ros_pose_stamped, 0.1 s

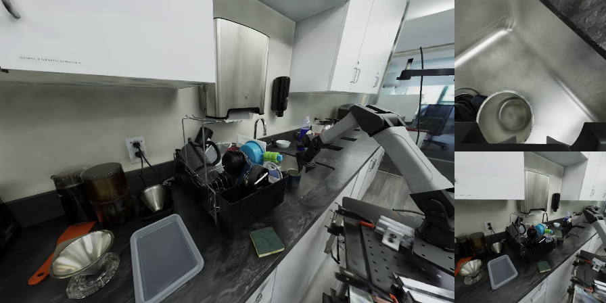R 466 -250 -28, 44 -37 -82, -64 -77 1, 41. Camera 126 618 410, 74 -57 -35, -61 -79 -1
pose: {position: {x: 0.4658, y: -0.2503, z: -0.0277}, orientation: {x: 0.898, y: -0.324, z: 0.280, w: 0.104}}
gripper: {position: 0.0414}

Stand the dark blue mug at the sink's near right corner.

pose: {position: {x: 0.4769, y: -0.2629, z: -0.0365}, orientation: {x: 0.895, y: -0.323, z: 0.288, w: 0.109}}
gripper: {position: 0.0415}
